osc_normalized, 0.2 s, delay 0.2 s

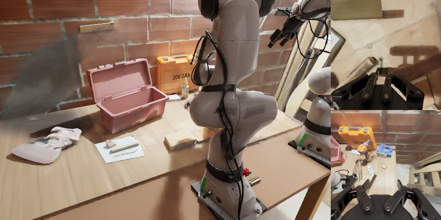R 353 -337 384, 48 1 -87, -1 -100 -1, 90. L 371 -5 18, 1 0 -100, -89 45 -1, 25. Camera -408 725 633, 78 -41 -48, -47 -88 0

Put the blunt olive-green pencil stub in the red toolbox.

[0.000, 0.000, 0.000, 0.000, 0.000, 0.000, -1.00, 0.001, 0.001, 0.000, 0.000, 0.000, 0.000, 0.46]
